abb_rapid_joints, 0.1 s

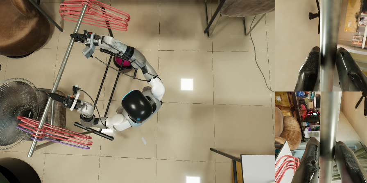R joints -105 -27 34 54 -15 -6 36, 452 34 1256, 77 64 2, 0 -3 100, 19. L joints -60 57 2 -30 86 26 -77, 285 280 1270, 78 45 43, 34 27 -90, 19. Camera -93 21 2103, 16 -6 -98, -64 -77 -6
T_ROB_R: MoveAbsJ [-105.2,-26.8,34.0,53.8,-14.6,-6.2,35.7], vmax, fine, tool0;
T_ROB_R: g_MoveTo 19.0;
T_ROB_L: MoveAbsJ [-60.2,57.2,1.9,-30.3,85.9,25.5,-76.7], vmax, fine, tool0;
T_ROB_L: g_MoveTo 19.0;

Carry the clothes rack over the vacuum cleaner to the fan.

T_ROB_R: MoveAbsJ [-109.2,-19.0,34.6,54.9,-14.3,-2.4,35.6], vmax, fine, tool0;
T_ROB_R: g_MoveTo 0.0;
T_ROB_L: MoveAbsJ [-48.4,65.6,19.5,-31.5,74.6,21.3,-73.4], vmax, fine, tool0;
T_ROB_L: g_MoveTo 0.0;
